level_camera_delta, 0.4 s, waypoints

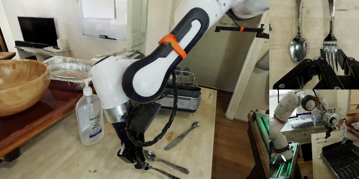R 30 443 343, 36 91 -22, -44 -5 -90, 25. Camera 480, 1 46 89, 100 -3 0

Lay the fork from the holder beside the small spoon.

R500515492501499500519
